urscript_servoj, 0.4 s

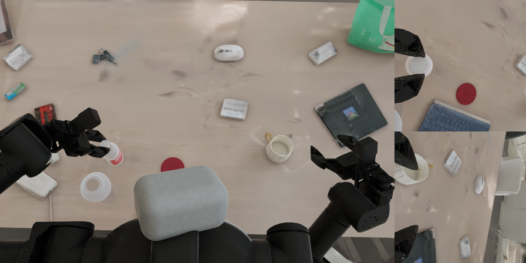R joints 4 -8 -46 -128 31 47 92, 383 -442 200, 75 32 -58, 39 -92 0, 92. L joints 5 83 5 -137 48 61 -39, 354 266 193, 19 -41 -89, -90 -43 0, 28. Camera 11 -37 1274, 34 0 -94, 2 -100 0
servoj([0.0646, -0.1371, -0.7985, -2.2390, 0.5389, 0.8153, 1.6027]) # right
rq_move(0) # right
servoj([0.0817, 1.4408, 0.0949, -2.3857, 0.8367, 1.0705, -0.6786]) # left
rq_move(178) # left

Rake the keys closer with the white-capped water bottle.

servoj([0.0598, 1.4424, 0.0769, -2.3858, 0.8395, 1.0706, -0.6787]) # left
rq_move(255) # left
